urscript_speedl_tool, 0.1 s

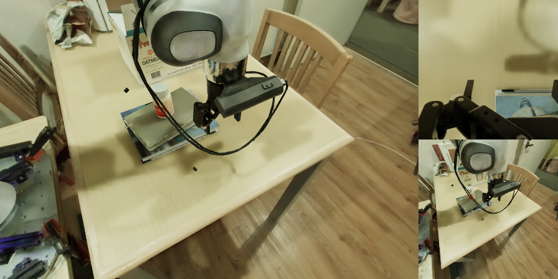R 36 436 391, 3 100 0, -87 2 -49, 89. Camera 508, 0 78 62, 100 0 0

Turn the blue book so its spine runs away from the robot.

speedl(in_tool([-0.001, 0.009, 0.016, 0.03, -0.01, -0.03]), a=5)
rq_move(1)
